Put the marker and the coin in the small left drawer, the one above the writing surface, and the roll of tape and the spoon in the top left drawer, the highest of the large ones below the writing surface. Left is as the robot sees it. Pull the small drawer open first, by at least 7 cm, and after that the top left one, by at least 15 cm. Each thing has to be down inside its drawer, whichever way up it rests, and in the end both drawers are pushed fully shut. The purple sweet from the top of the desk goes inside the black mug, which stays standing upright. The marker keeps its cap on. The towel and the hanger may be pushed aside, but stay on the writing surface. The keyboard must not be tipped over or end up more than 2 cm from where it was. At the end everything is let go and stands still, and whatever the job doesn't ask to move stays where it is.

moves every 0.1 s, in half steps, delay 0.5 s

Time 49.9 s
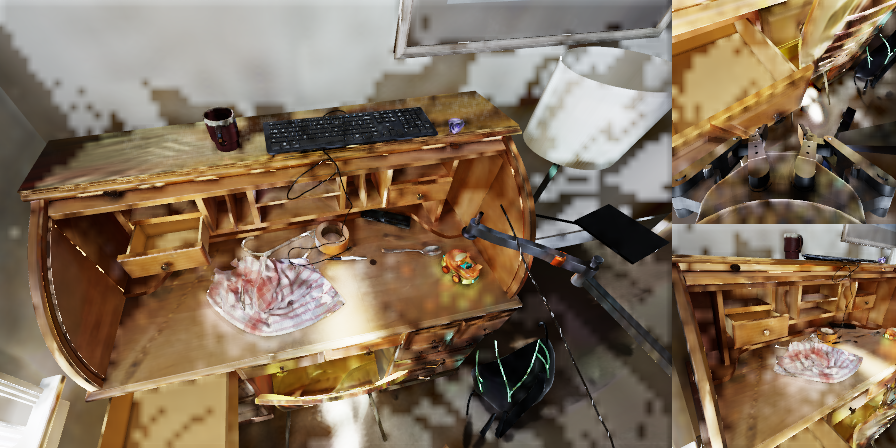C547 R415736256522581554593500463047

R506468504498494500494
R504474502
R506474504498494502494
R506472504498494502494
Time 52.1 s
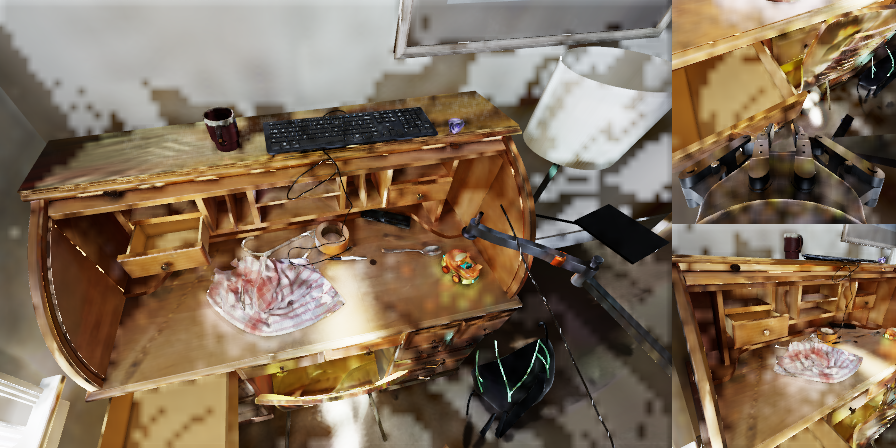C547 R416721258516583554596500472030

R608372692518500497500
R625370677518500493500
R634374652517500491500
R628390622517500489500
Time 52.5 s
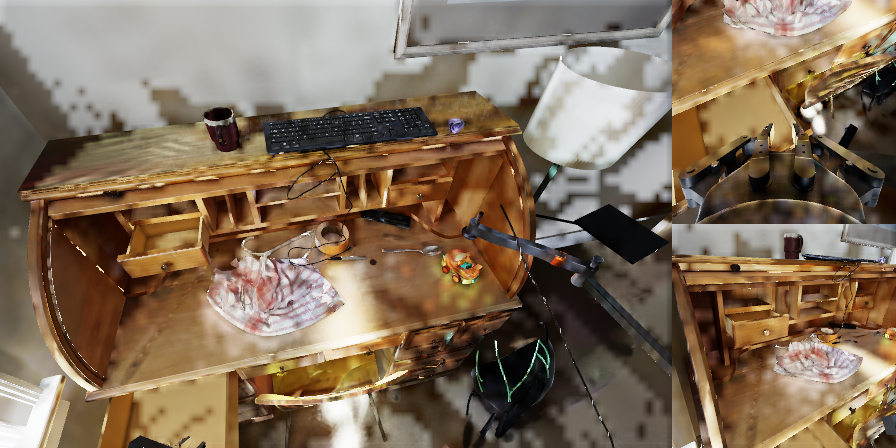C547 R421709282514582555596503472030

R608410588515500491500
R569444552510500493500
R529472522
R506492508
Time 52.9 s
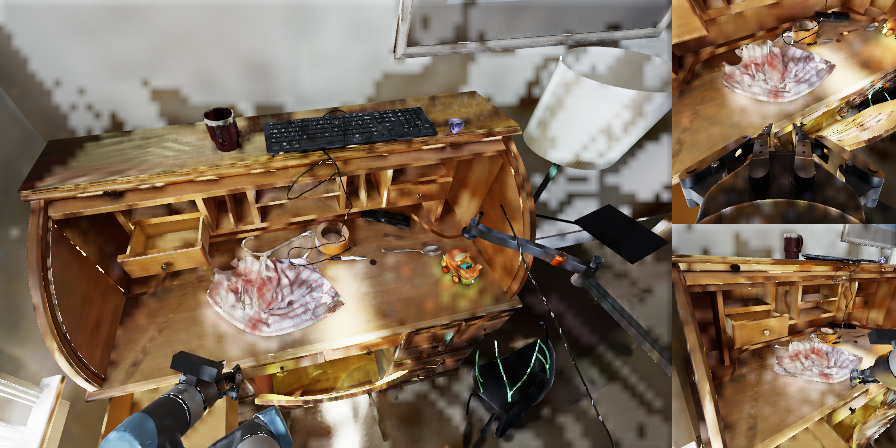C547 R440686315516576563596503472030

R498496502
hold
hold
hold
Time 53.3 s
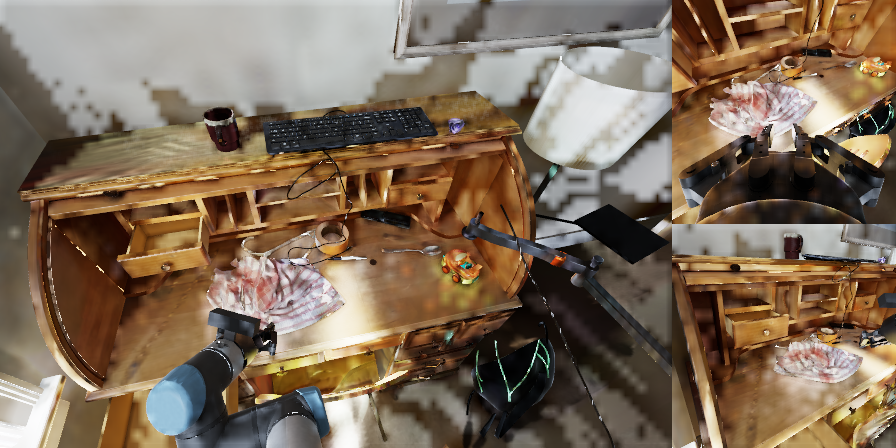C547 R458672330520570569596500472030

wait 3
R502502504
R507508514496496496500
R514516527490490493500
R523526543483484491500
R533534554481478489500
R544540563479474489500
R552544569477470489500
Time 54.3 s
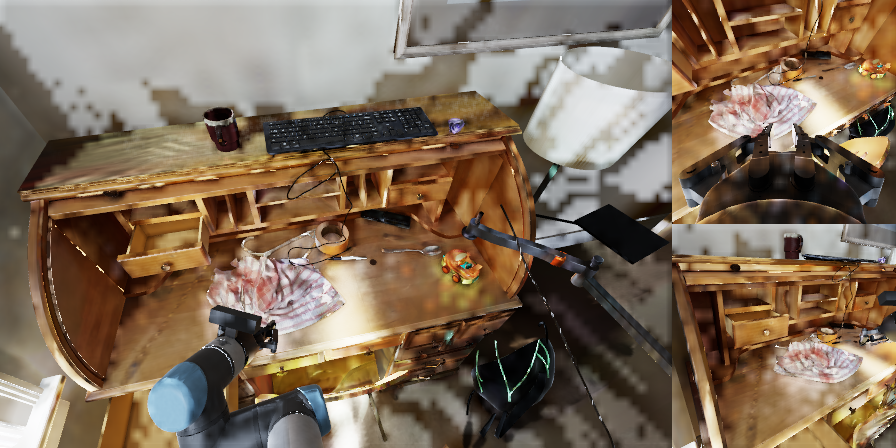C547 R459672331520570569596500473030

R559546573475466489500
R567546574477464491500
R575546572480462493500
R580544569482464497500
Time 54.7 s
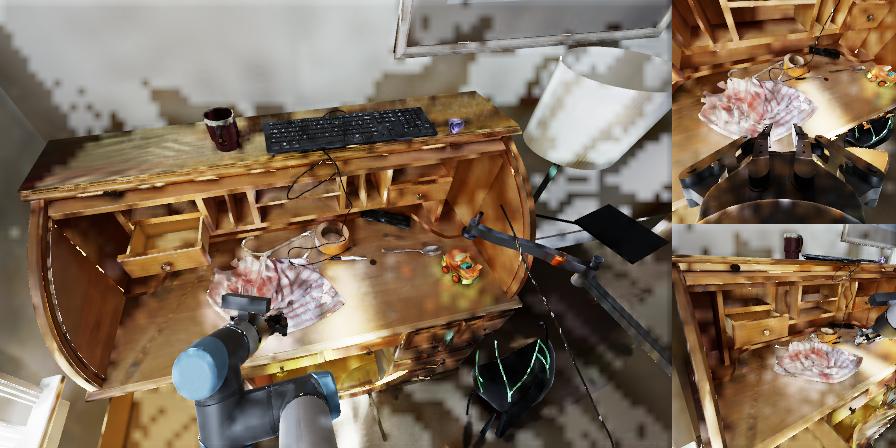C547 R464676340516576563599491486030

R582540563486464499500
R580536557490466501500
R577532549492468500500
R571528542494472502500
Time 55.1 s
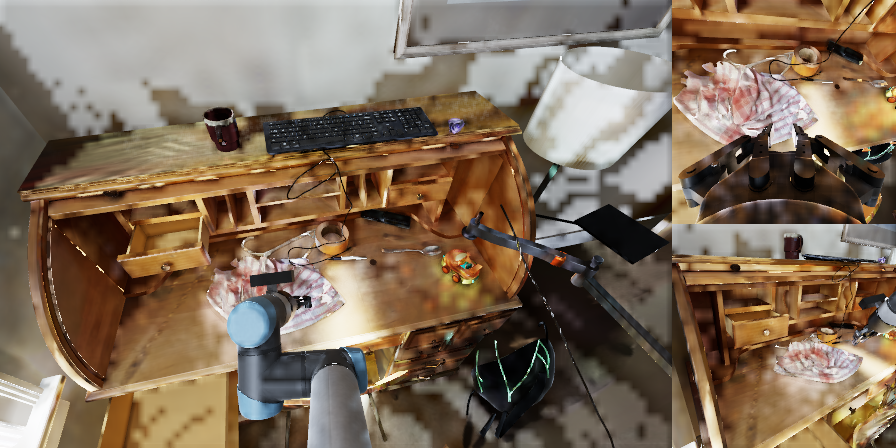C547 R473683352509582556599485506030

R562522532496478502500
R548518523498484502500
R529512514498490500500
R514508505
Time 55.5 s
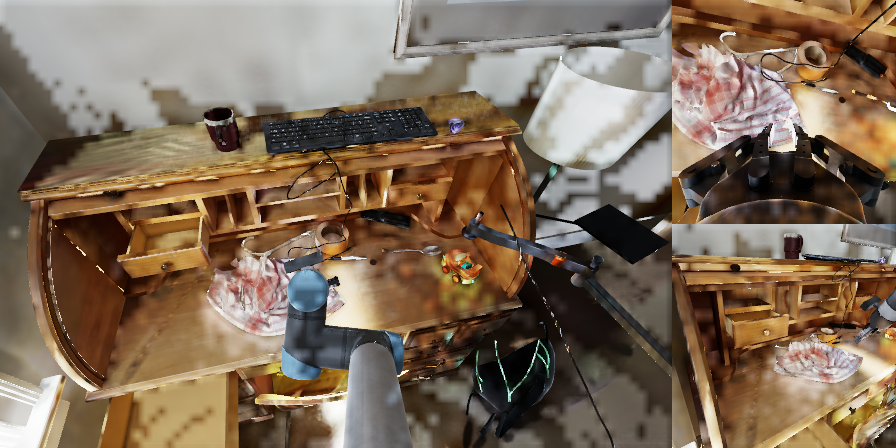C547 R488689363497587550595486529030

R504506500
R502506500
R502506500
R502506500
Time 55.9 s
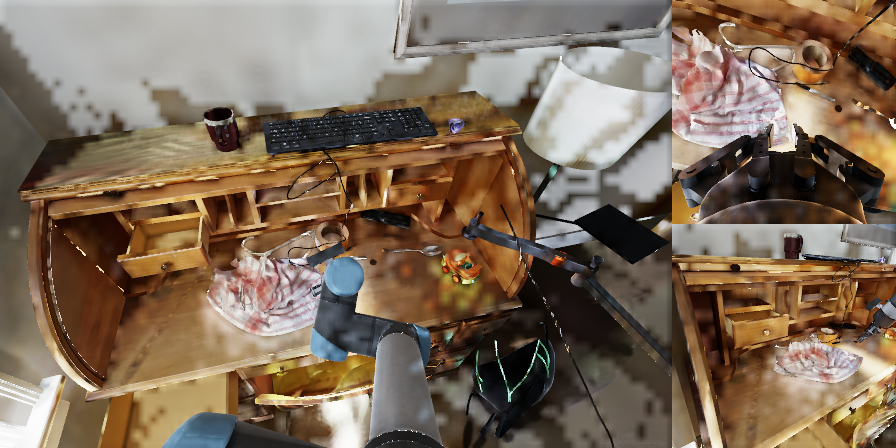C547 R498692369490587548590487542030

R502504498
R500504498
hold
hold
hold
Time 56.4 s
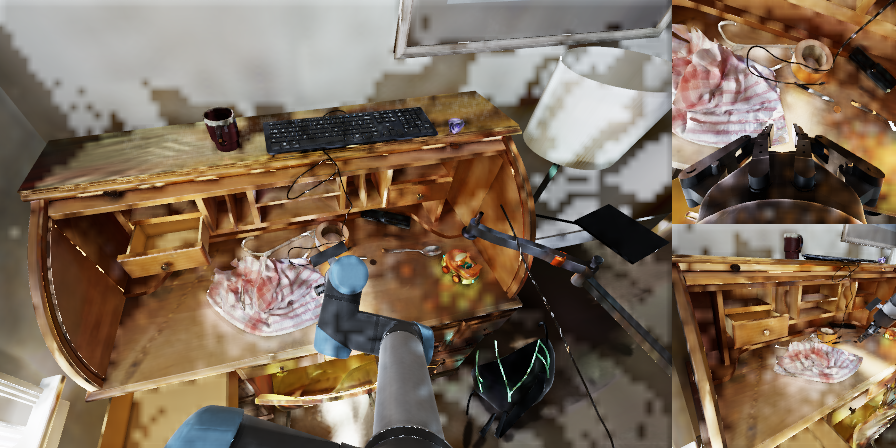C547 R499692370490588547589487543030

hold
R505502510502496502500
R516508533502488502500
R534518568502474504500
R552526595504462504500
R569532612508454507500
R581534613514452507500
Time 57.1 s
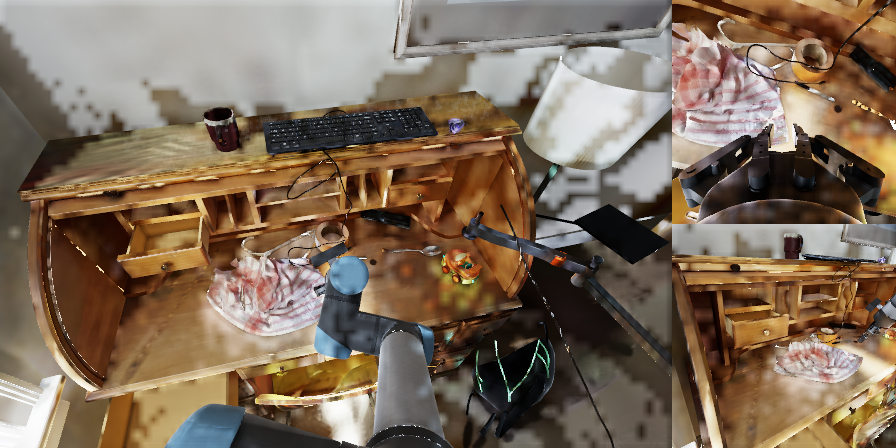C547 R499693370489588547589488543030

R587534607517454509500
R584534591518460507500
R570528570516470507500
R549518543512482503500
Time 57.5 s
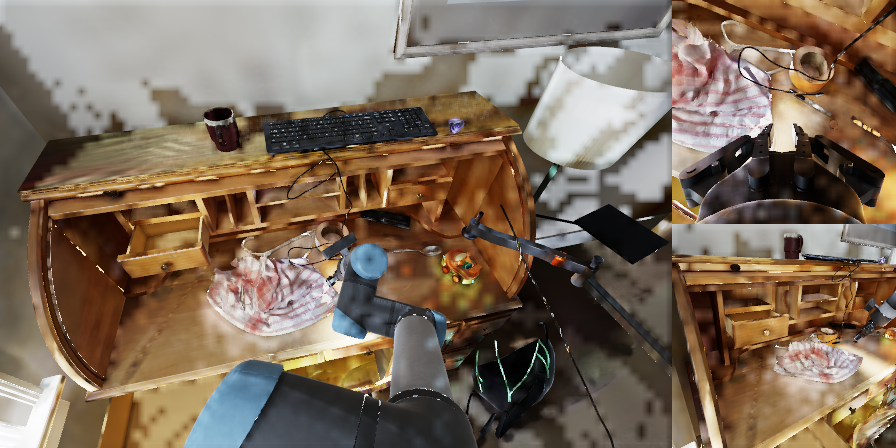C547 R505696382479586546581489558030

R523506519506492502500
R506502506
R502500500
hold
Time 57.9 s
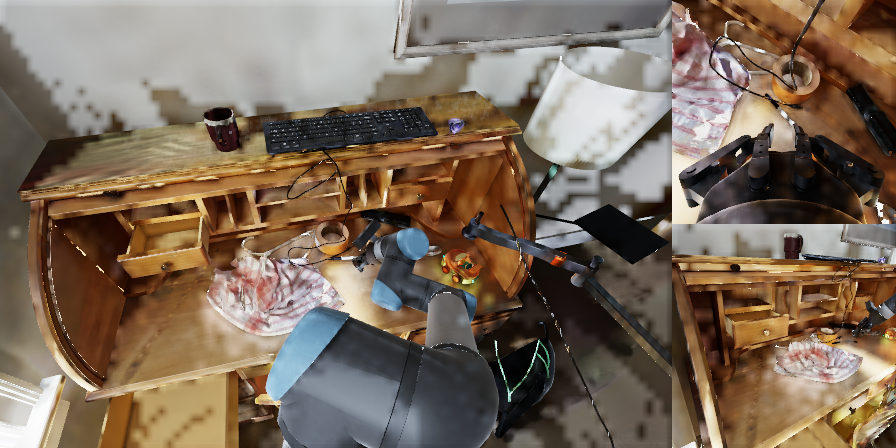C547 R522703402460579547561484578030

hold
hold
hold
R496508506500486500500
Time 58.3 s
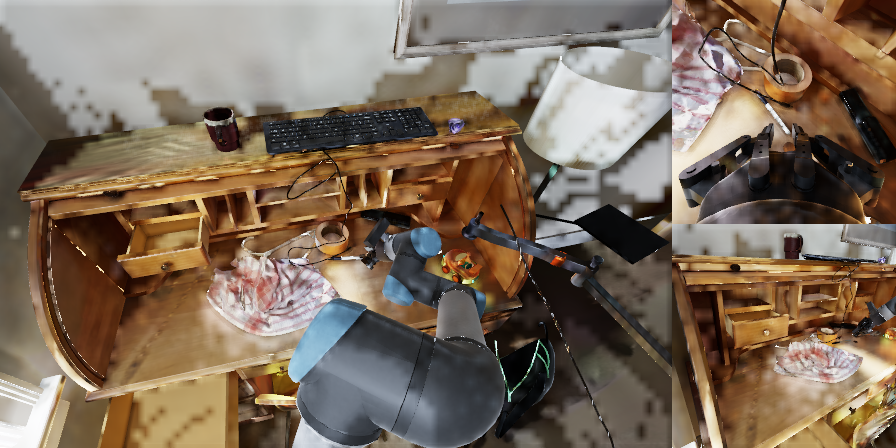C547 R524704404458578547558483580030

R493518510500472500500
R491526515500462500500
R493528512500462500500
R493528512500462500500
R493528512500464500500
R491526511500464500500
R491526509500466500500
R490520505502478500500
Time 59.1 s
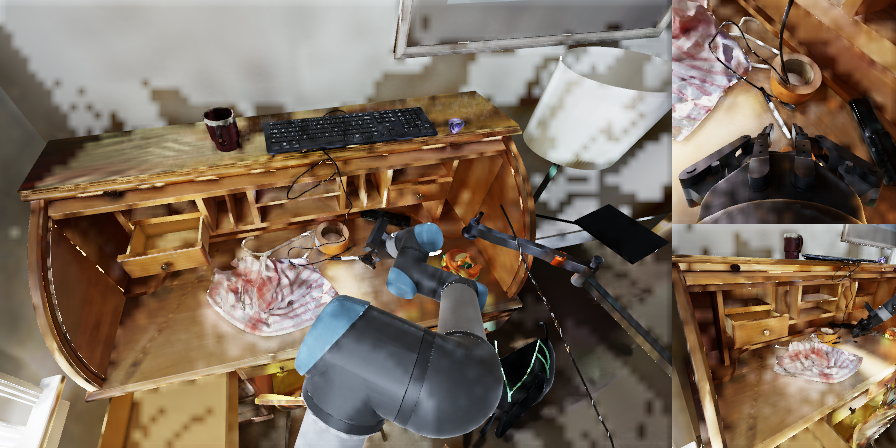C547 R523708406450578538541483589030

R494514502500492500500
R496510500
R496508502
R496506502
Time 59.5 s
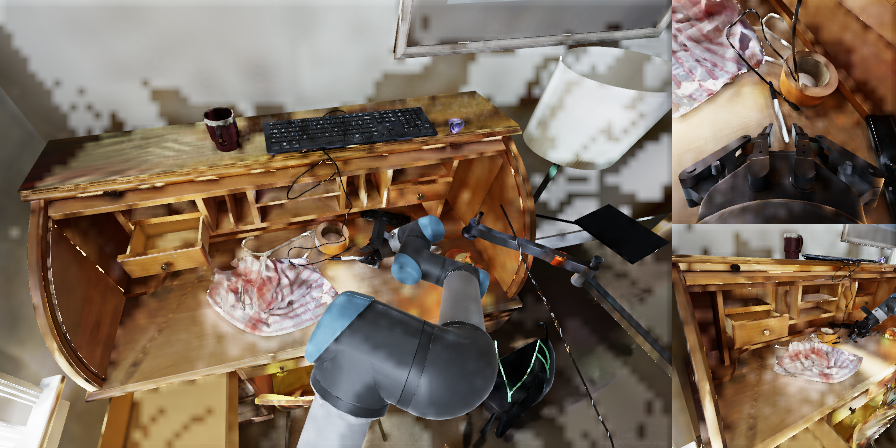C547 R522712408443578527523483596030

R496504502
R496502500500498500493
R496502500500498500493
R496502500500500500470
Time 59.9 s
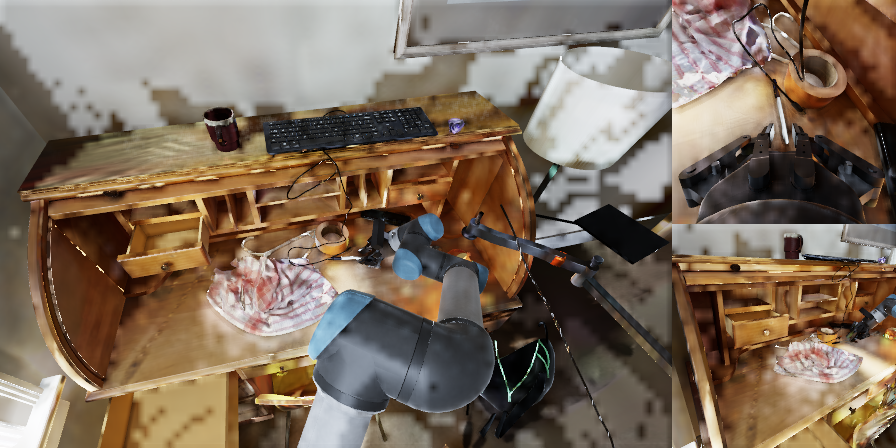C547 R522715408441578524517483597030

R498502500500500500477
R498502498500500500478
R498500498500498500492
R498500498500500500491
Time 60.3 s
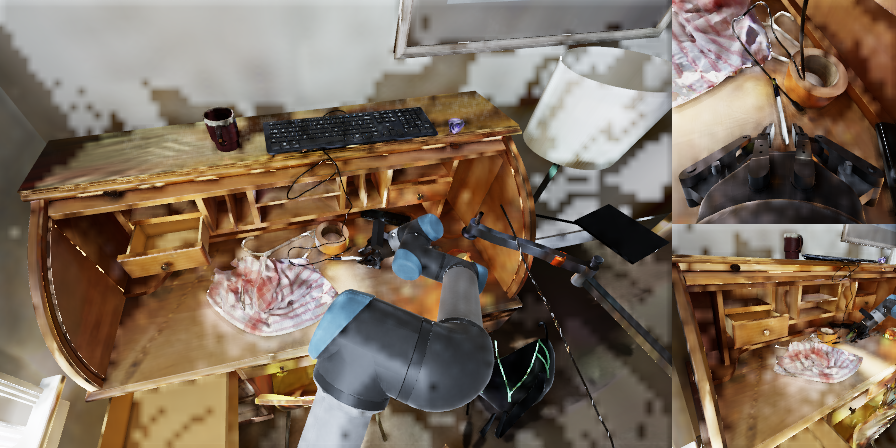C547 R522715408441578523516483597023

R500500498500500500491
R502490494500506500491
R503480490500512500491
R507478482500518500491
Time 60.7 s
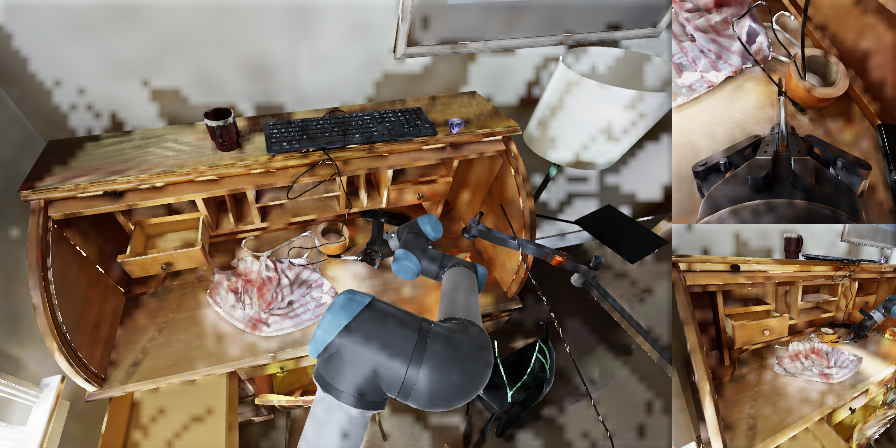C547 R521715408441578523516483597009

R513484475502520500491
R516488471502522500491
R513488479502514500491
R513488481500514500491
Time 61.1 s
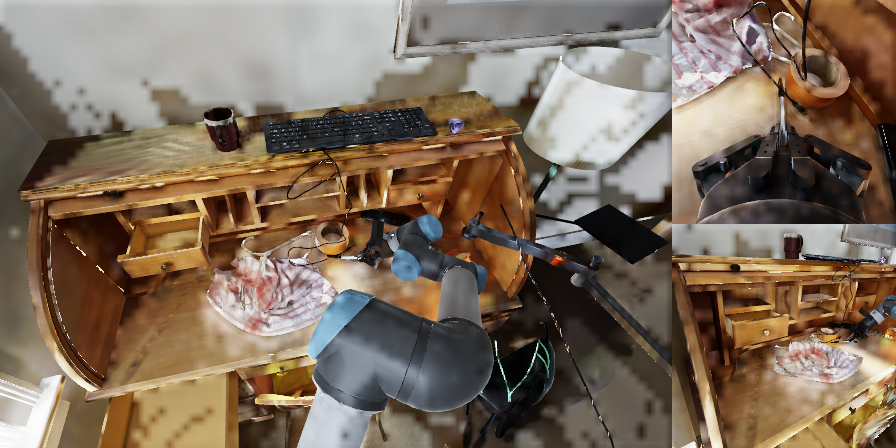C547 R521714407442578525519483597009

R513488477500516498491
R516488471500522498491
R513488479502514498491
R515488481502514500491
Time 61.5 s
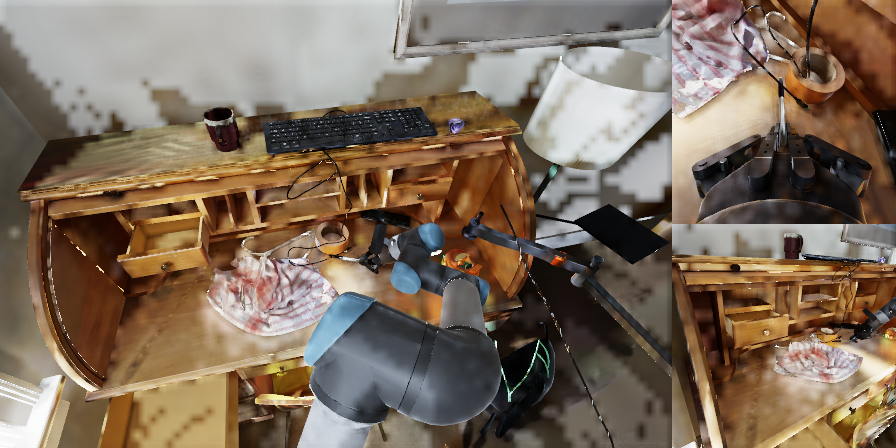C547 R522713403445577531529483594009

R515488479502514500491
R517488475502518500491
R515488477502516500491
R513488481500514500491
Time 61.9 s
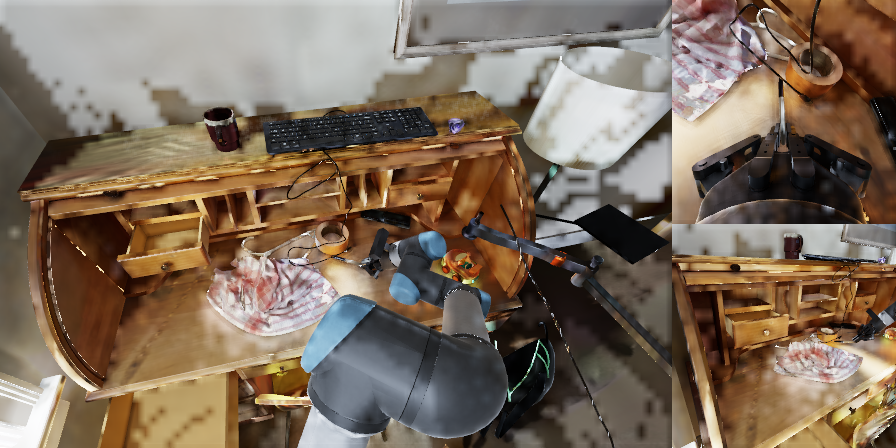C547 R524713399449578536538484591009

R513490481500512500491
R511490483502512498491
R511490483502512498491
R511488487502510498491
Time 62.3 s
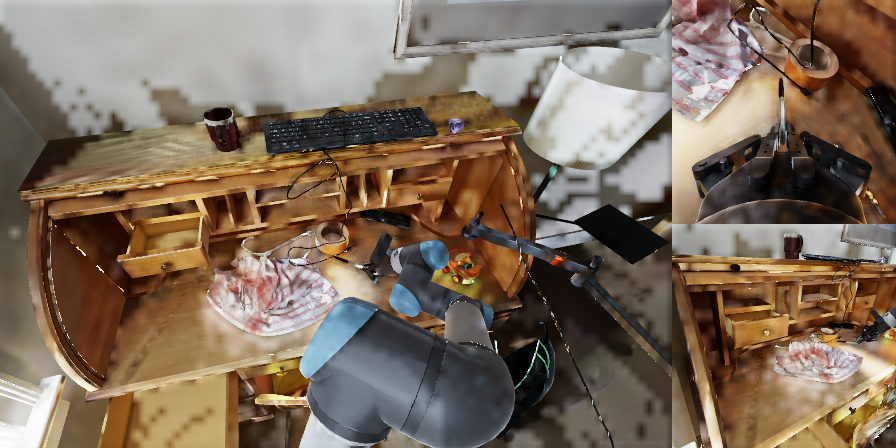C547 R526713395452578541546483587009

R511490487500508500491
R509490491502506500491
R507492492502508500491
R509490491502506498491
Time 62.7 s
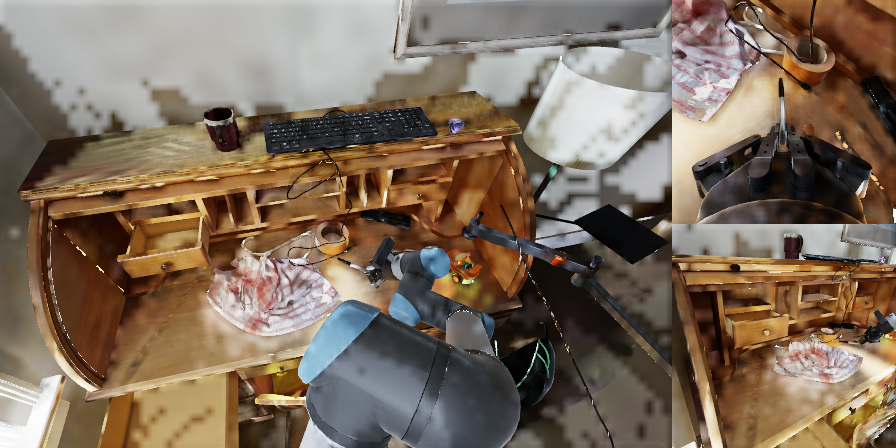C547 R527712392455578544553483583009

R509490491500506498491
R509490491500506500491
R508492494500506500491
R508492494
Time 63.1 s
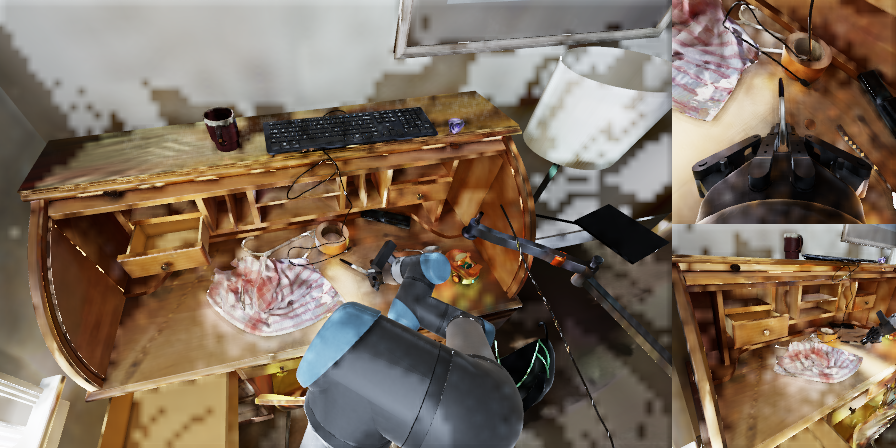C547 R528712390457578546557483581009

R506490496502504498491
R506490494
R506490494502506500491
R508492494
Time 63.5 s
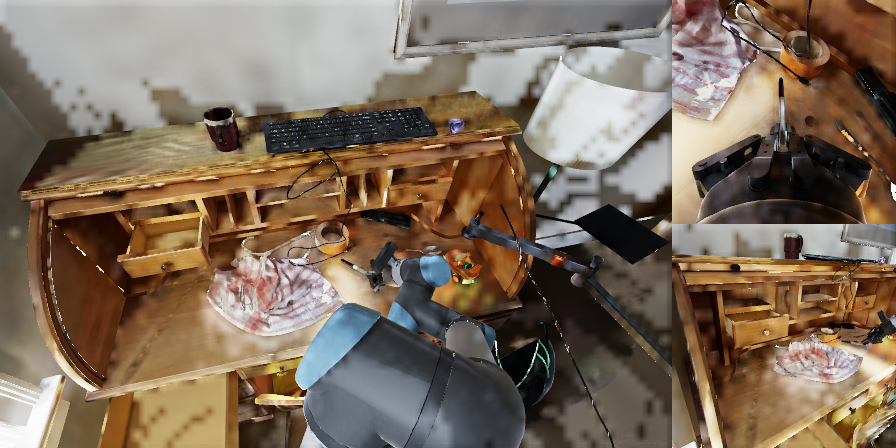C547 R529712388459578547560484579009

R506492496
R508490496502504498491
R506490496
R506490494502506500491
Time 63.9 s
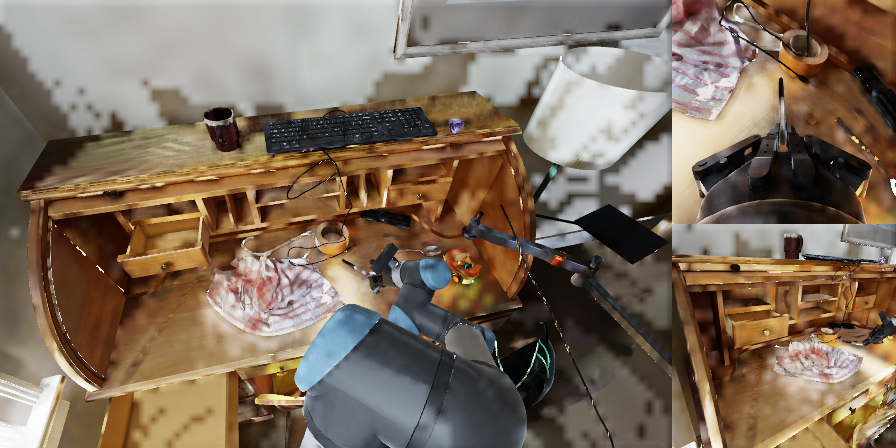C547 R529712387460578549561483577009

R506492496
R508492496
R506492498500502498491
R506492498
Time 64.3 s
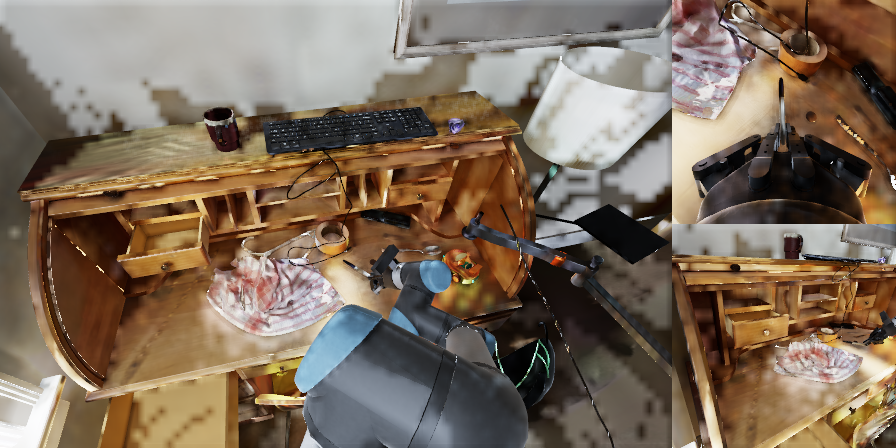C547 R529712386461578549563483576009

R504490500
R502492500
R502494500
hold
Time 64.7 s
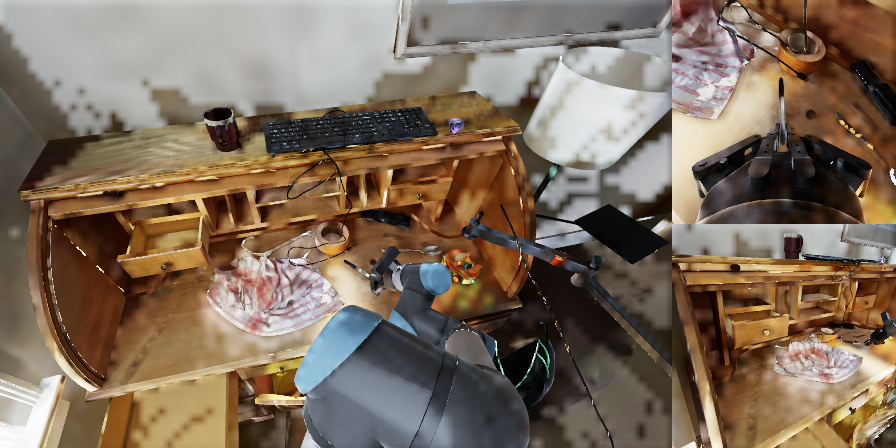C547 R530712386462578550565483575009

hold
hold
hold
hold
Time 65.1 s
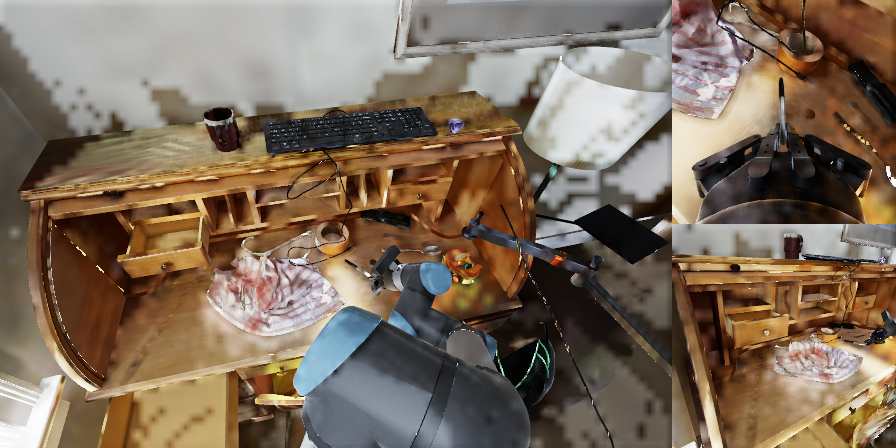C547 R530711386463578550565483574009

R502488498
R507454490502498498491
R515406477502496494491
R520360461501494490491
R517328443501492488491
R509310421501490488491
R498304402501488488491
R487310385501488488491
